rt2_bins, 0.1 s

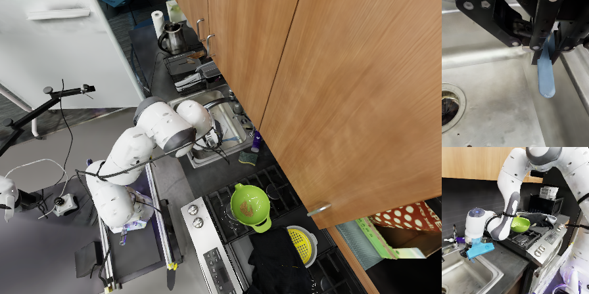R 529 254 176, 27 -3 -96, -16 -99 -2, 14. Camera 293 -342 1357, 17 42 -89, 93 -37 0

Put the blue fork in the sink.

0 129 134 120 128 128 133 254
